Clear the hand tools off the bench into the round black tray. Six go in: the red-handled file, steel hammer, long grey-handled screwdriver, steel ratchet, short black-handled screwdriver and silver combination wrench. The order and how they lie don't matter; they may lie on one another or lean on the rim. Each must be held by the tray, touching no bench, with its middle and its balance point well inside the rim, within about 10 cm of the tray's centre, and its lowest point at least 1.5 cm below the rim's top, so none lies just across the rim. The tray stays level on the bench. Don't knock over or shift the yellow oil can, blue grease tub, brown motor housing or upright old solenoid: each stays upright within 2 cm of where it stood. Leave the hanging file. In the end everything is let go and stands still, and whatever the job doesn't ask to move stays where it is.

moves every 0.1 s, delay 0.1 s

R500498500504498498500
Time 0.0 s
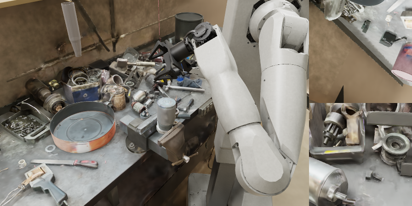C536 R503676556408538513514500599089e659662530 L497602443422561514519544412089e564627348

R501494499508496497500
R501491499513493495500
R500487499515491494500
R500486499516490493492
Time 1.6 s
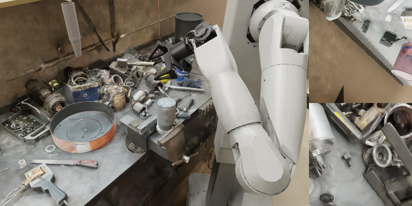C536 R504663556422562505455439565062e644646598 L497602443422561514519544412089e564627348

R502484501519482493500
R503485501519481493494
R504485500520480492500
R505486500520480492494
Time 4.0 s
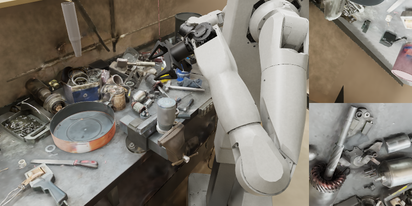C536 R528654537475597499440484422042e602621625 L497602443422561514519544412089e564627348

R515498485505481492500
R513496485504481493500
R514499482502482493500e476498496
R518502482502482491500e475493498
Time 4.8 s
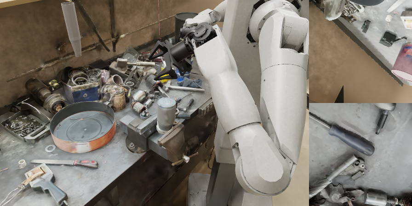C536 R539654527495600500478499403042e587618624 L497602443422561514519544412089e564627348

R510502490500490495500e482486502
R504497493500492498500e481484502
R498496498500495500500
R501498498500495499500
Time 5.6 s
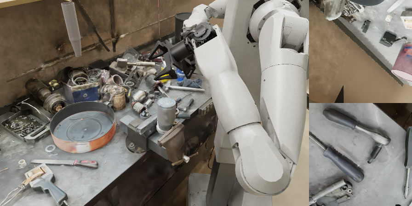C536 R545656523506600500495500400042e579611624 L497602443422561514519544412089e564627348

R498497498
R502500498
R502501498
R503501498
R503501498
R502501499
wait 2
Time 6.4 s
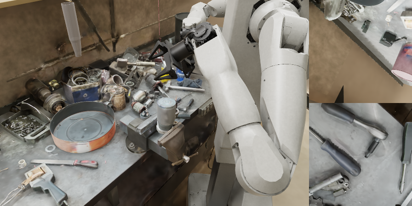C536 R544655523505600500496500400042e577609625 L497602443422561514519544412089e564627348

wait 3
R501502501498496500500
R502504501496491501500
R504507503494487502500
R505508506493485502500e519480516
R506509507493485502500e521479517
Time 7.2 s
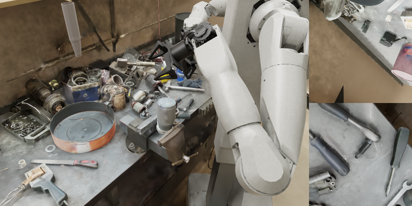C536 R546658522505600492515491402042e582607628 L497602443422561514519544412089e564627348

R501505509493485504500
R500505508493484505500
R505508508493484504500
R507509507493484504500
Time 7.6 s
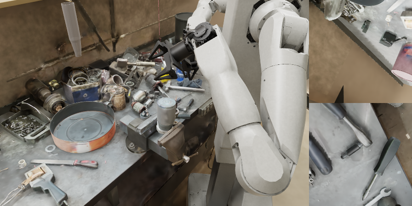C536 R547661523501598481540483410042e591601632 L497602443422561514519544412089e564627348

R507509507494485504500
R507509507494485504500
R507509506493484505500e510469511
R501508508493482508500e509467511
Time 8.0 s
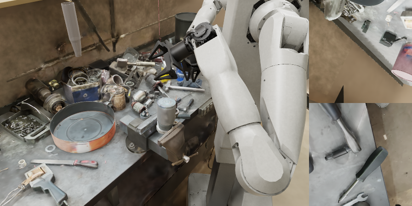C536 R552665524502596472558476422042e598597635 L497602443422561514519544412089e564627348

R496508510492480511500e515474510
R500516511493478510500e519483508
R504525512494477509500e521491505
R507535510495479507500e516500502
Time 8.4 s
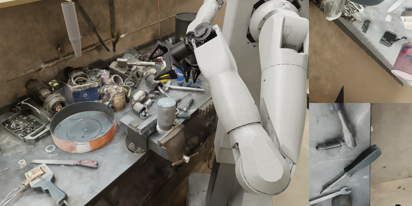C536 R550668525497594465575479438042e602592637 L497602443422561514519544412089e564627348

R508543509497480506500e511507500
R509548508499484503500
R508546505501489501500
R503527500501496500500
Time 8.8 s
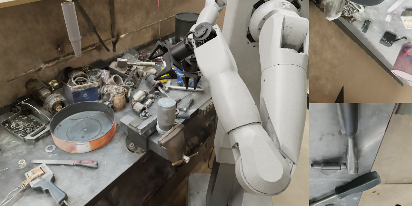C536 R554686530500593464587482454042e604594637 L497602443422561514519544412089e564627348

R497514496500499501500e498513496
R497515498501499500500e499514496
R504520500
R507517498501499497500
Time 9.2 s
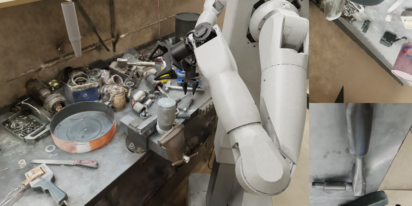C536 R552691529500594465588483455042e602599635 L497602443422561514519544412089e564627348

R501509500
R499506499
R499507500
R499508500501500500500
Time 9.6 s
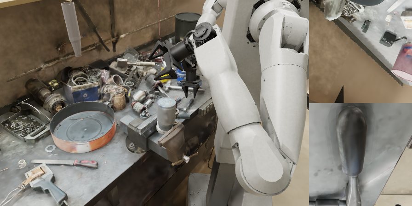C536 R553694529501594466588483455042e601601634 L497602443422561514519544412089e564627348

R500508500
R500507499501500499500
R500506500
R499503499
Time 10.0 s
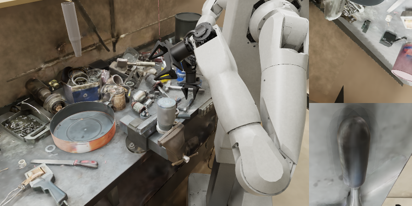C536 R553697528502594467588483455042e600602634 L497602443422561514519544412089e564627348

hold
hold
hold
R501508503
R502516505500502500500
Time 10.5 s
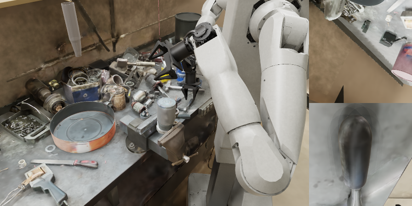C536 R553698529502595467588483455042e600603633 L497602443422561514519544412089e564627348

R503519504
R502517501
R500513498
R499510498
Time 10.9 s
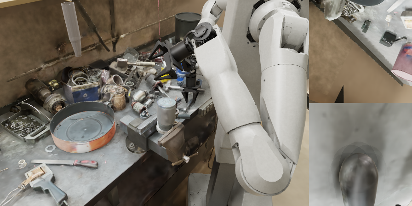C536 R554705530502595468587482453042e600605633 L497602443422561514519544412089e564627348

R499505499500500501460
R499502499500500501460
R499500499500500500474
R499500499500500500480
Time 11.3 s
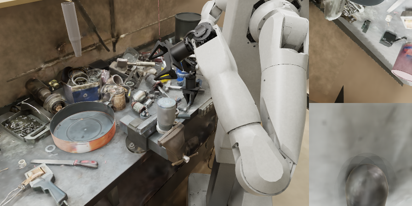C536 R554707530502595468587483453021e599606632 L497602443422561514519544412089e564627348

R499500499499500501480
R499500499499500501480
R499494500
R500488500
R499479500
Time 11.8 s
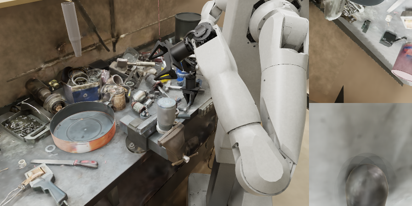C536 R554706529501594467587483454021e600605633 L497602443422561514519544412089e564627348

R496471500500502500490
R490466499499504501490
R488465498498506501490
R487467497497508500490
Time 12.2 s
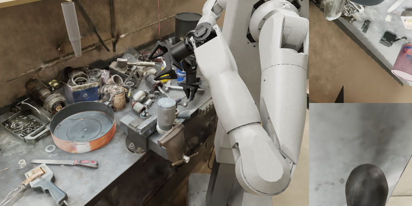C536 R552694528500594466584481449021e601602634 L497602443422561514519544412089e564627348

R485469496497510500490
R482471495496511500490
R483471494496511500490
R485473494496511500490
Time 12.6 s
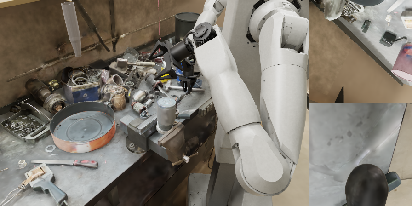C536 R546683526495592462575478437021e602599635 L497602443422561514519544412089e564627348

R486474494495510500490
R492485496497505500490
R496494499
R498497500
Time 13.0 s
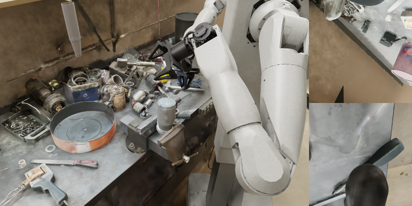C536 R542677525492591459569476432021e603598636 L497602443422561514519544412089e564627348

R499498500
R499498500
R499497500
R499498500
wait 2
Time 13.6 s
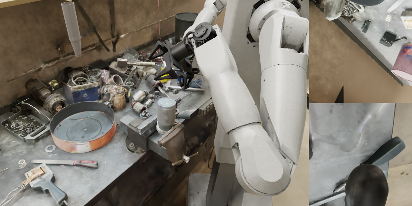C536 R542676525491591459569476432021e602599635 L497602443422561514519544412089e564627348

hold
R493499497500504498490
R486498494501508497490
R475498489502512497490
R472498485502513495490
R470497483502514495490e462513486
